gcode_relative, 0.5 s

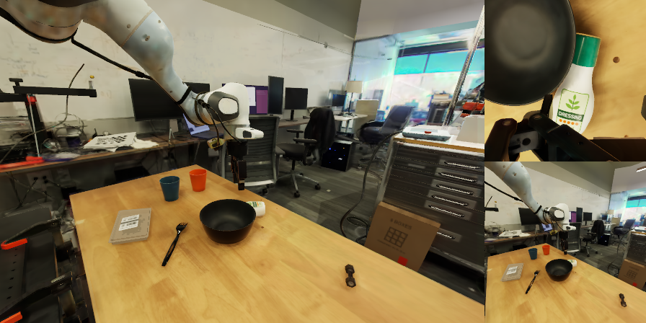R 699 5 97, -8 -15 -99, 47 87 -17, 83. Camera 281 -483 407, 63 71 -32, 75 -66 1

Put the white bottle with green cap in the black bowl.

G91 G1 X12.5 Y-18.2 Z-4.8 A-0.7 B0.8 C-3.1 S83.2
